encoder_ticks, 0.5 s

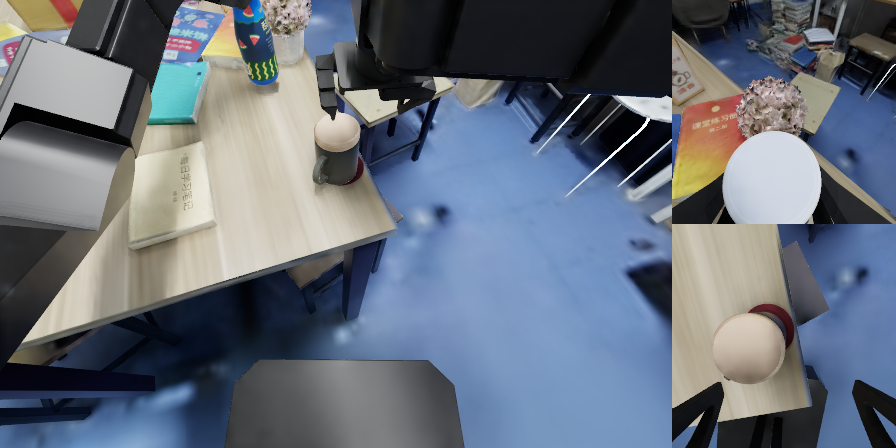R joints -82 15 90 -99 -90 -75 67, 584 -18 157, 26 6 -97, 15 -99 -2, 99. L joints 59 -17 -22 50 33 -20 -42, 848 193 206, 80 -38 -45, -43 -90 0, 45. Torso joints 120. Base. Camera 217 26 457, 49 0 -87, 1 -100 0
1114,2221,3075,917,1025,1191,2811,99,2719,1858,1801,2617,2426,1825,1565,45,120,0,0,2048

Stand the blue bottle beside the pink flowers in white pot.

1114,2221,3075,917,1025,1191,2811,100,2702,1862,1794,2602,2418,1824,1589,30,120,0,0,2048
